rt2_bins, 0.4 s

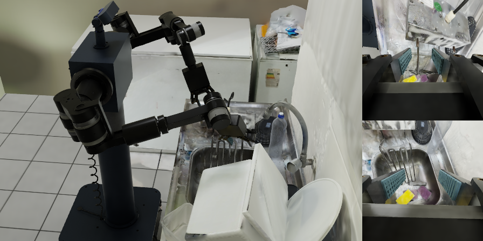R 591 -303 214, 32 48 -82, 93 -29 20, 68. L 448 0 170, 33 -1 -94, 92 23 32, 44. Camera 492 -1561 1166, -8 82 -56, 99 10 0

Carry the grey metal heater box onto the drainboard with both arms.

0 119 142 120 132 134 136 47 129 125 124 128 128 128 117
